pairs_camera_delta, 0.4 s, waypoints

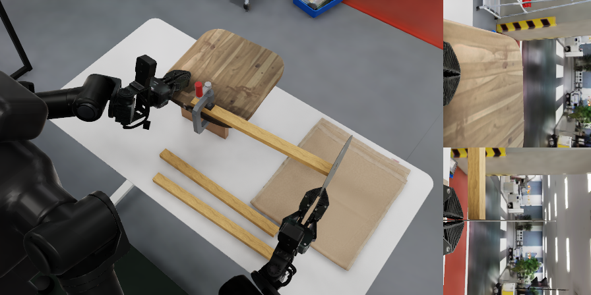R 255 113 1193, 54 -72 43, 84 45 -30, 2. L -103 -217 1404, 60 -44 67, 78 52 -35, 0. Camera 1270, -1 -54 -84

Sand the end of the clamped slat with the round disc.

R: position x=-1 y=+9 z=+15 rotation rx=-0.1 ry=+0.0 rz=-0.2 grip=-2 | L: position x=+0 y=+3 z=+1 rotation rx=-0.4 ry=-0.3 rz=+0.5
